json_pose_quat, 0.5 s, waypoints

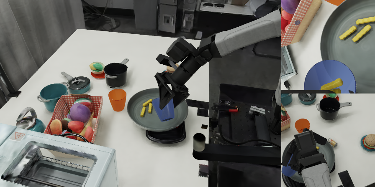R 406 59 149, 55 27 -79, -47 -69 -56, 65. Camera 346 705 742, 18 -75 -64, -97 -23 -1
{"arm": {"position": [0.406, 0.059, 0.149], "rotation": [0.231, -0.891, 0.321, -0.225], "gripper": 0.065}}

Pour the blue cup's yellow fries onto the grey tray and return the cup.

{"arm": {"position": [0.412, 0.054, 0.131], "rotation": [0.295, -0.832, 0.469, -0.041], "gripper": 0.054}}
